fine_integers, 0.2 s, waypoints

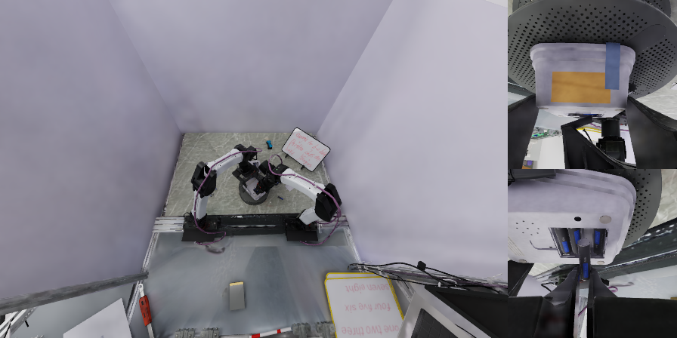R 172 -38 131, 3 29 -96, -73 -65 -22, 9. L 242 9 120, -16 -13 -98, 67 -74 -1, 84. Camera -160 12 972, 50 -3 -87, 1 -100 3
17209,-3773,13103,-26189,11427,1217,944,24164,918,11991,28571,10942,-3109,8411

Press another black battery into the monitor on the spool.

17327,-3813,12109,-26393,11537,1349,0,24306,2159,9275,29421,11522,-2847,4280
